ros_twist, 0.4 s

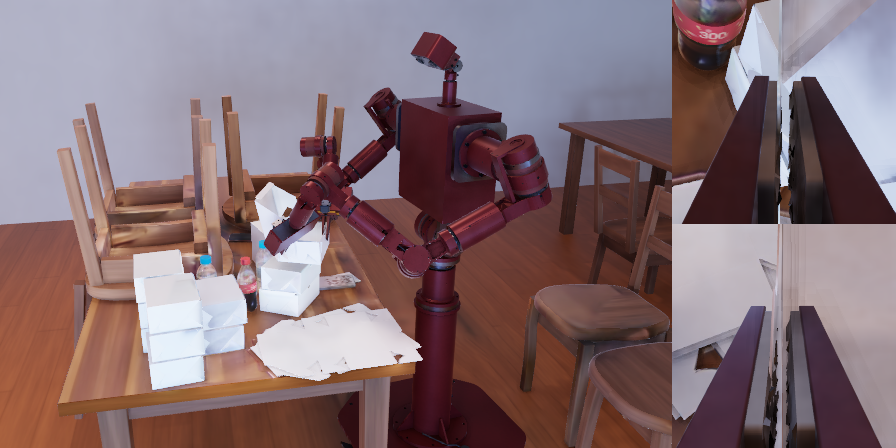R 370 -8 219, 27 58 -77, 89 -46 -3, 2. L 519 69 228, 9 -67 -73, -87 -41 27, 2. Camera 949 1677 903, -32 -88 -34, -94 34 0

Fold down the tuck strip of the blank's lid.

right_twist: {linear: {x: 0.019, y: -0.013, z: 0.000}, angular: {x: 0.00, y: -0.01, z: -0.14}}
right_gripper: {position: 0.000}
left_twist: {linear: {x: 0.028, y: -0.033, z: -0.005}, angular: {x: -0.03, y: -0.04, z: -0.14}}
left_gripper: {position: 0.000}
